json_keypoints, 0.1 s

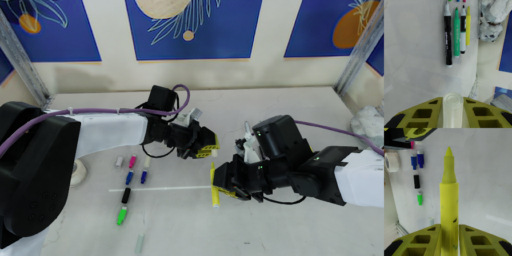R 296 -28 92, 23 70 -67, -9 -68 -73, 14. L 408 -38 88, -3 -90 -44, -4 -44 90, 13. Camera 40 38 560, 68 -3 -73, -4 -100 0
{"right": {"points": [268.0, -112.4, 172.8, 297.7, -16.9, 104.3, 294.7, -39.9, 79.4]}, "left": {"points": [411.7, 70.1, 140.6, 407.7, -44.9, 102.7, 409.2, -30.4, 73.0]}}

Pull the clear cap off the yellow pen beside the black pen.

{"right": {"points": [266.9, -112.6, 171.7, 294.6, -22.2, 97.1, 292.7, -35.8, 82.6]}, "left": {"points": [412.2, 69.4, 141.2, 407.8, -43.6, 99.8, 409.0, -35.2, 81.7]}}
